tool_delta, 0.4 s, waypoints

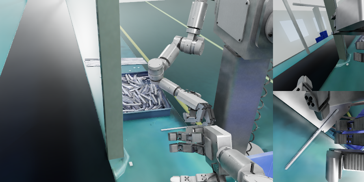R 256 700 927, -7 98 -20, -27 17 95, 26, tips -60 -73 132, -64 -105 128, -40 -121 127, -5 -90 64. L 100 502 524, -94 33 -8, -9 -1 100, 128, tips -61 48 147, -94 190 126, -73 218 119, -11 105 32. Camera 710, 0 49 87, 100 0 0

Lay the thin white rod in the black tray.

R499499511500500500487t499493493i503508493m503508493r500500499 L500500500500500500501t500500500m500500500
